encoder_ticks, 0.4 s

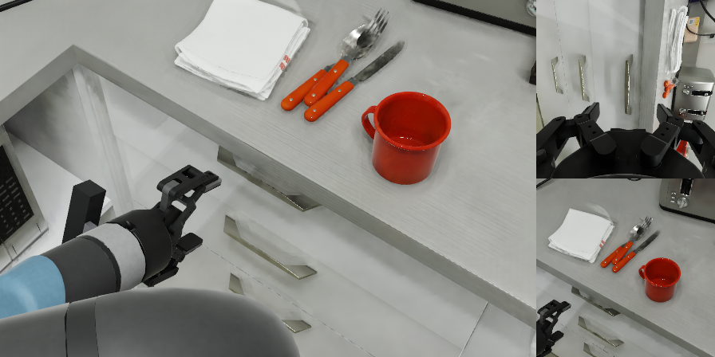R joints -176 -46 109 -202 -132 -59, 674 14 -11, 60 -63 -49, 33 -36 87, 85. Camera 154 32 750, 58 -11 -80, -19 -98 0
45,1527,3291,-251,541,1378,85

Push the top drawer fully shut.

done
